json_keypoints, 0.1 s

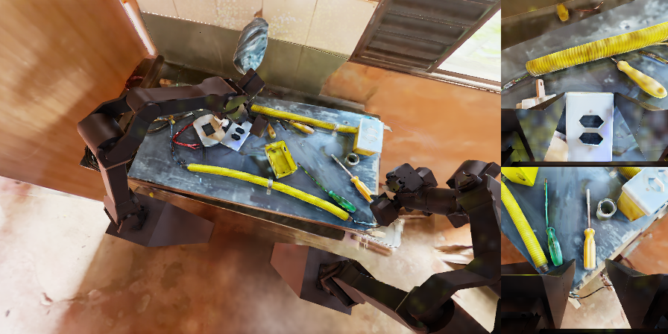R 263 -377 73, 26 30 -92, 77 -64 0, 46. L 406 73 25, 35 -8 -93, -26 -97 -1, 71. Camera 37 -59 645, 32 10 -94, 28 -96 0
{"right": {"points": [231.8, -413.6, 183.2, 237.3, -356.0, 73.0, 287.8, -398.3, 73.1]}, "left": {"points": [363.9, 82.8, 136.8, 394.0, 29.1, 24.3, 417.1, 116.6, 25.1]}}

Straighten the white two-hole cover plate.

{"right": {"points": [231.8, -413.6, 183.2, 237.3, -356.1, 73.0, 287.8, -398.3, 73.2]}, "left": {"points": [362.3, 72.1, 142.1, 399.7, 47.9, 28.0, 411.6, 95.8, 32.5]}}
